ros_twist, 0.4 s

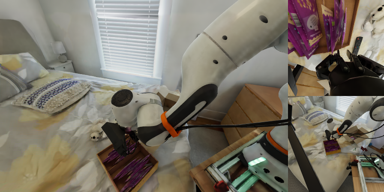R 381 512 106, 25 -14 -96, 93 29 20, 36. Camera 26 615 624, 74 -36 -56, -42 -91 4

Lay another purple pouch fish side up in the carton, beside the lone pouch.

twist: {linear: {x: 0.018, y: 0.013, z: -0.078}, angular: {x: 0.01, y: -0.01, z: 0.01}}
gripper: {position: 0.037}
